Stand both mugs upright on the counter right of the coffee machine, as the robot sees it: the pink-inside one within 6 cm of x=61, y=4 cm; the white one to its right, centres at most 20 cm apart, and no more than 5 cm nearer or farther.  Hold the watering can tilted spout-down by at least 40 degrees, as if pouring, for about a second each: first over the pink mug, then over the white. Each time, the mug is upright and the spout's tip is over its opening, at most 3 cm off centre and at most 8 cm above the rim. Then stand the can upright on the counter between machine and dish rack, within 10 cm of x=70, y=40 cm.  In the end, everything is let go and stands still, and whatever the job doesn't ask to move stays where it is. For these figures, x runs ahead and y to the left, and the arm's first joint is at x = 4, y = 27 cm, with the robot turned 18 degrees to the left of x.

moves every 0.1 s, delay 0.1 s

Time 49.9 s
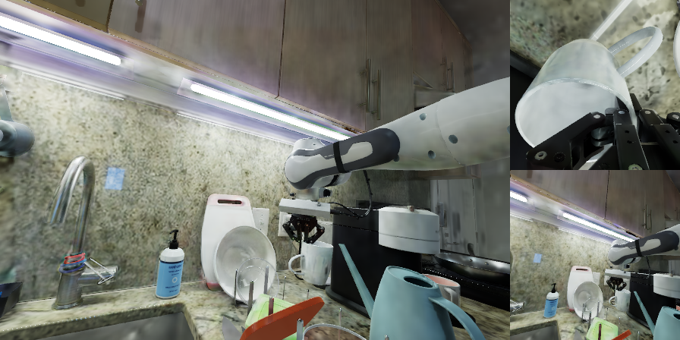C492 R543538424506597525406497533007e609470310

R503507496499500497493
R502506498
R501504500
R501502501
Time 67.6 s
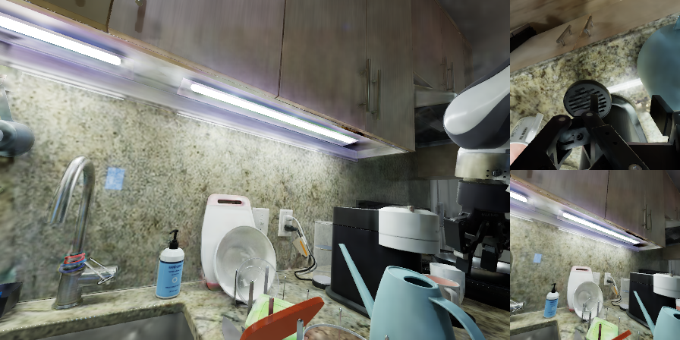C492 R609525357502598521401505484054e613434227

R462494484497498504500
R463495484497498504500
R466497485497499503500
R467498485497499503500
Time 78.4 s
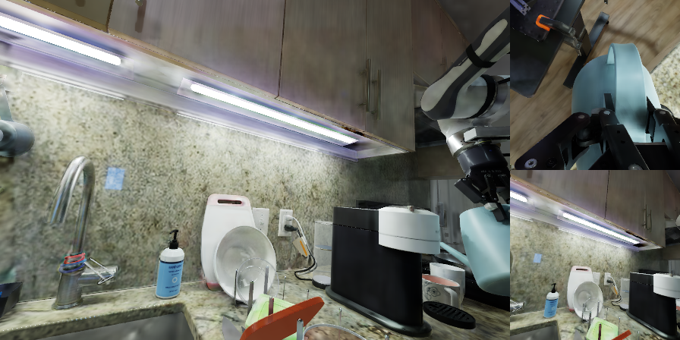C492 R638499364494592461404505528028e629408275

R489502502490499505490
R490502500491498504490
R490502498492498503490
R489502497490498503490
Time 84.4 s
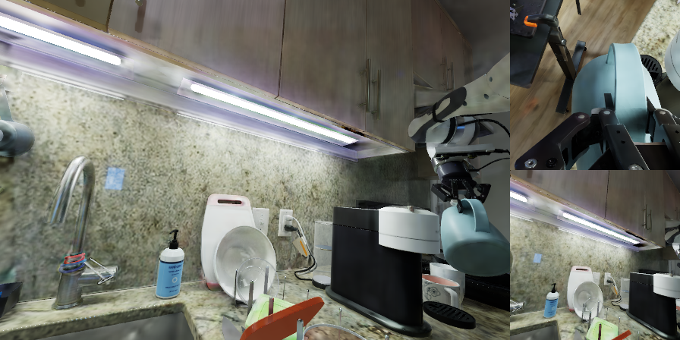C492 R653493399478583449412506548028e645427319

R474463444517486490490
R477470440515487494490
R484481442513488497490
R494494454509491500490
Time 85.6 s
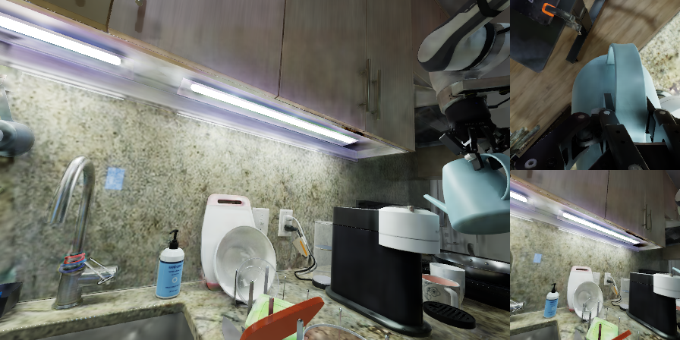C492 R632470365502598478403508525028e629407262

R488498471511488499490e483518444
R485499471512487500490e484521442
R482499469513486500490
R487500475511488500490
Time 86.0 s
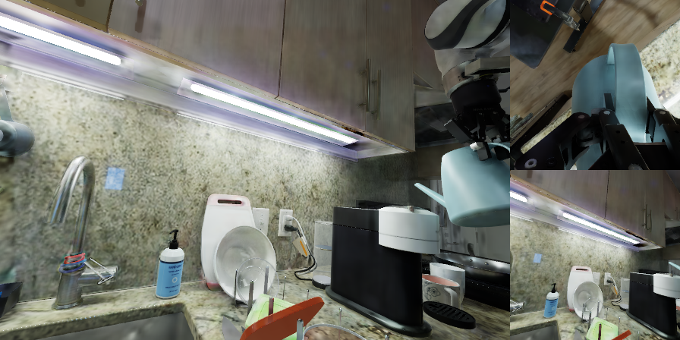C492 R624467356504599487402506516028e625411248

R484502476512487501490
R481505477512486502490
R477507476512485503490
R486506482510488502490
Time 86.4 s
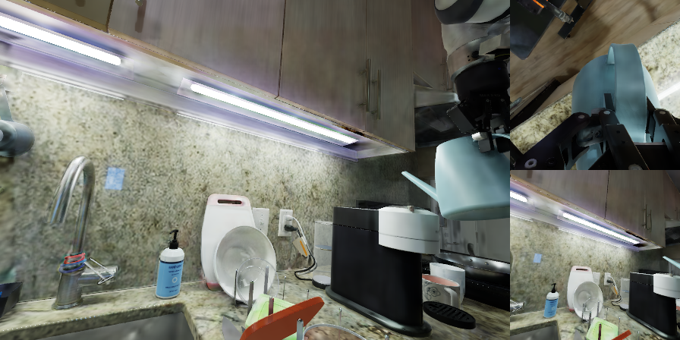C492 R615466348505600496400505506028e623417235

R483511485510487502490
R480516489510485503490
R479519491510485504490
R478526495509485503490
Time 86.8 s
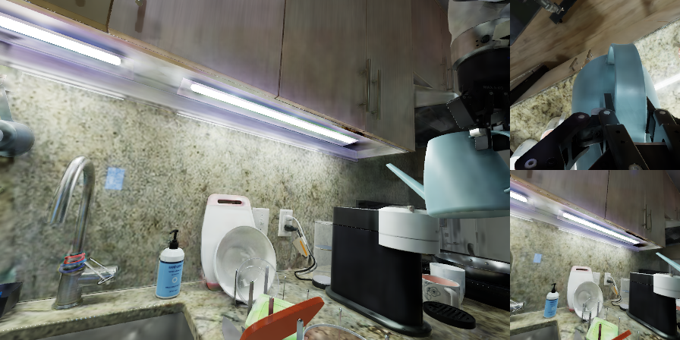C492 R606469343503600505400503496028e624423225

R477533499509485503490
R476538502508484502490
R487529504507488501490
R491531508506489501490
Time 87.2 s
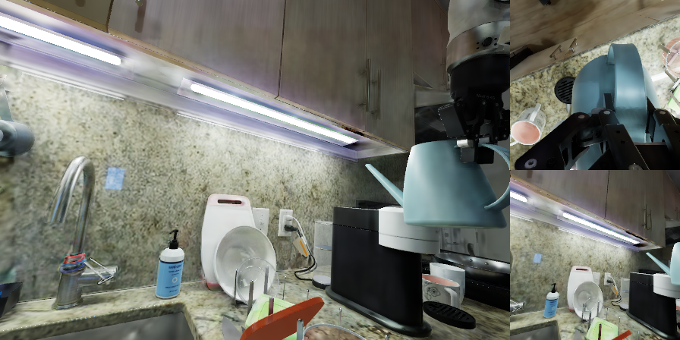C492 R596478341500599511401502484028e624426219

R491533512506488502490
R488540514505487503490
R492534512504489502490
R494536513504490502490e499498503
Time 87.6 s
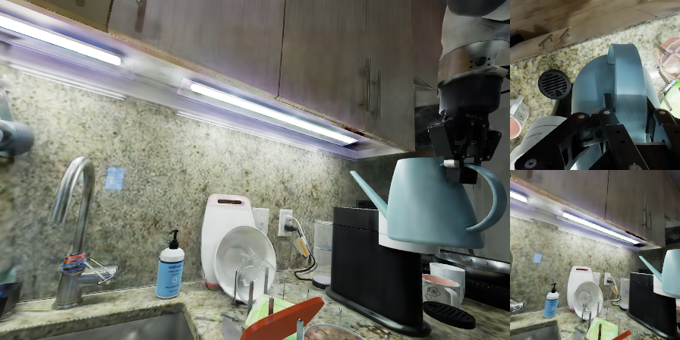C492 R591486343498599514403501477028e623428218

R494537516503490502490
R494541520503489502490
R498534519503491501490
R498535520502491501490
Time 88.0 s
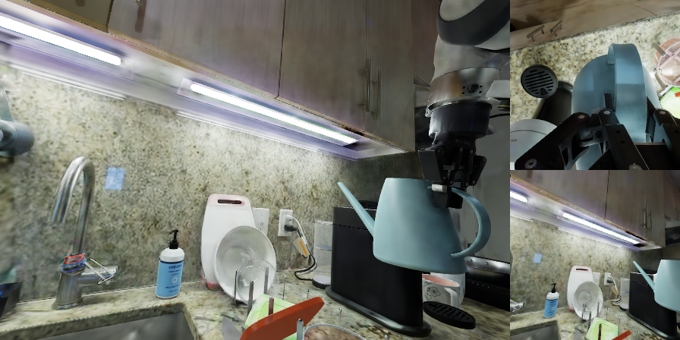C492 R587499346497599516405502470028e620430220

R497536520502490502490
R495540522502490503490
R498532518501491503490
R498533518501491502490
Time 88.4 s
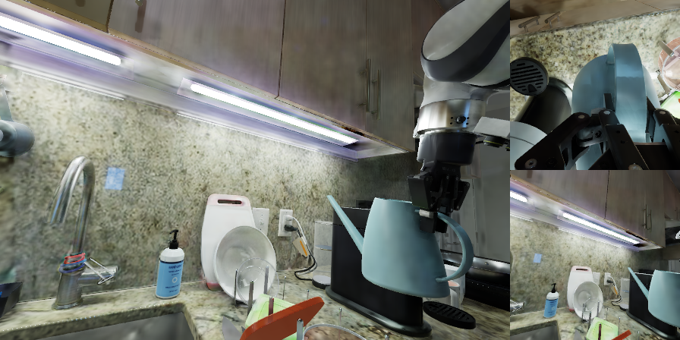C492 R584509350496598517406502465028e617432223

R497534519501491502490
R494538521502490503490
R496530518502492503490
R497531518501492502490
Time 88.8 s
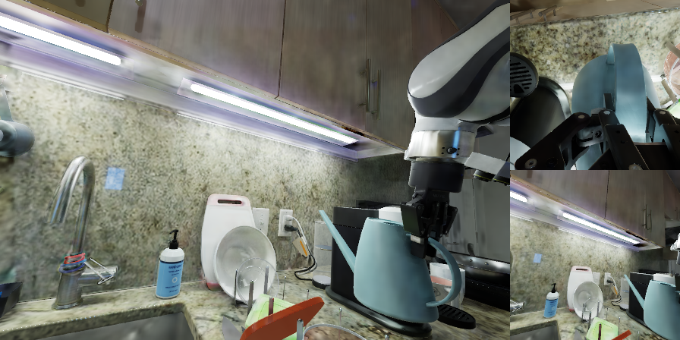C492 R582522355495598517409502460028e612433230

R496532518501492502490
R495535518502492502490
R497538516502493502490
R500539514502493502490
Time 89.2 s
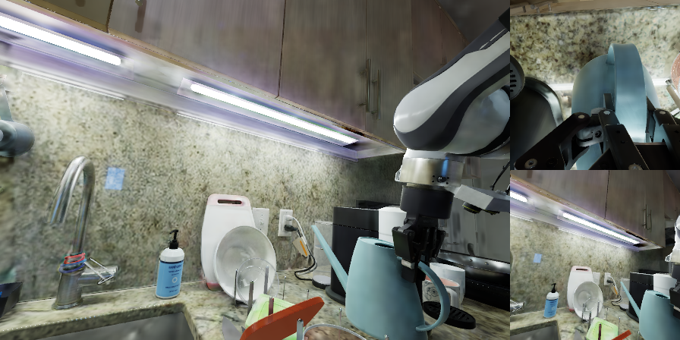C492 R580532358494598516410501456028e609435235

R502532511503494502490
R504525509503495501490
R506514508504496501490
R506506508504496500490
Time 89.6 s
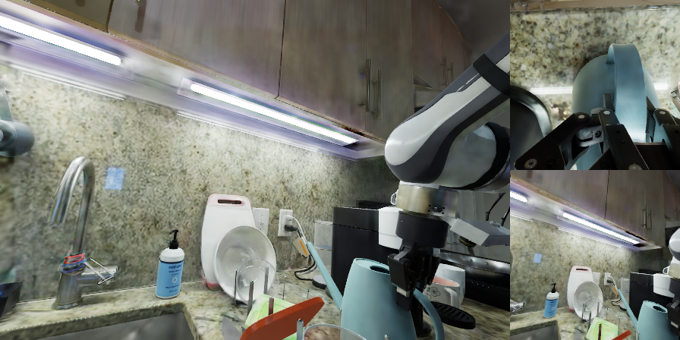C492 R578544359492598515411499454028e605437240

R508502507503496500490
R509501506503497500490
R509501505503497500532
R510501505503497499532
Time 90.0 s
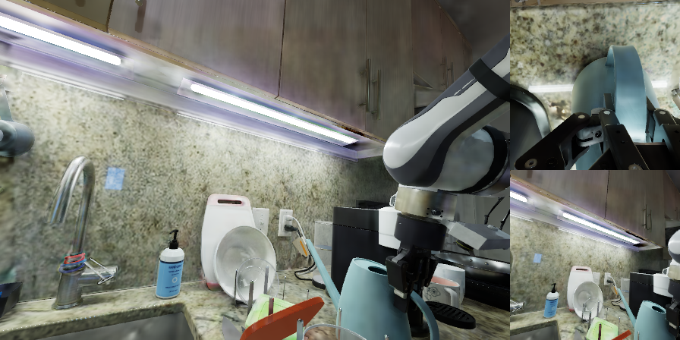C492 R578545360491598516411499454028e605437241

R510501504503496499532
R510500504502497499523
R508499501501498500514
R505499499500499500505
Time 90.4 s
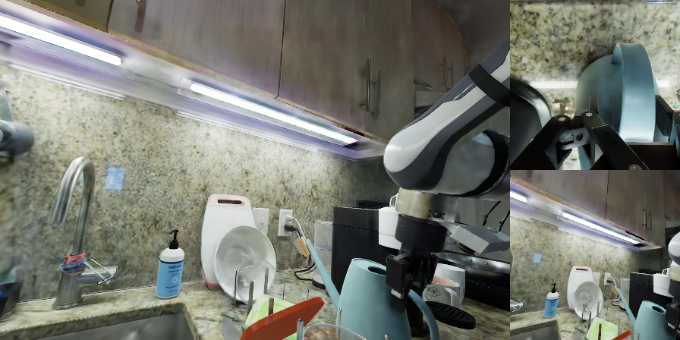C492 R580545362492598518412502452060e605437241

R502499497
R500499496
R499498497
R499498497
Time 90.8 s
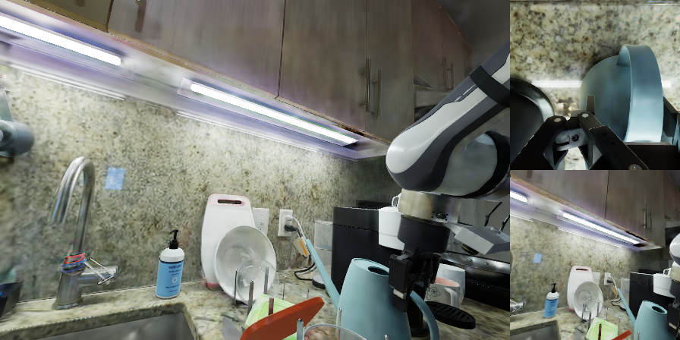C492 R581545361491598518413501452060e605437242

R500499498
hold
hold
R502483498501500499515
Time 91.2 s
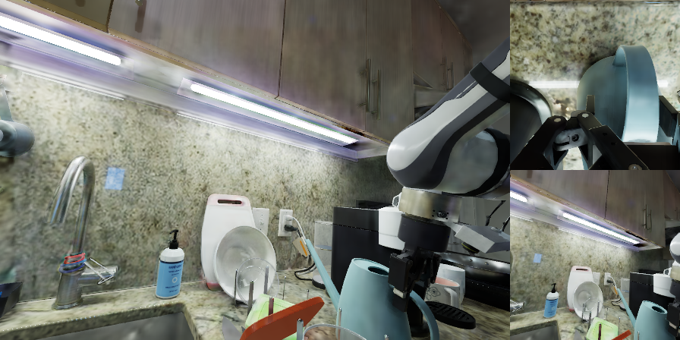C492 R580545361490598517412500452060e606435241

R503465497501500499515
R503444494501500499525
R503430490499501500516
R502447488498502501513
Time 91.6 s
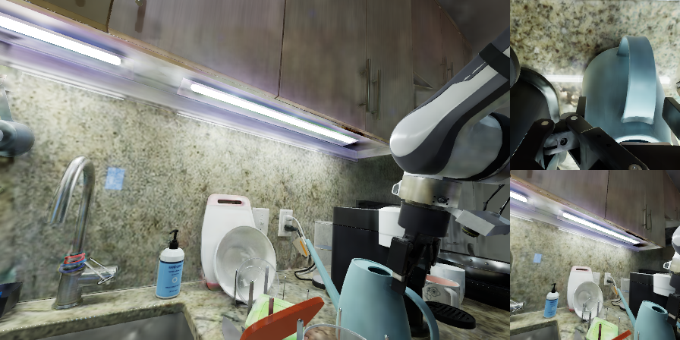C492 R581533362492598520414503450082e609433239

R501469489497502501506
R501488491497503500500
R501496494498503499500
R500497495498502499500
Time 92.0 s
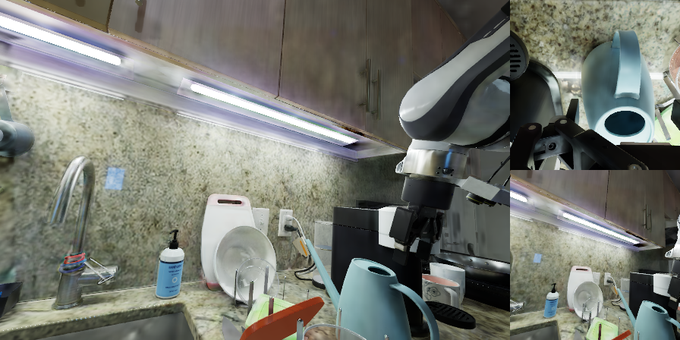C492 R582526360490598519413500450088e612428236

R499496496
R499495497
R498495499
R498496500
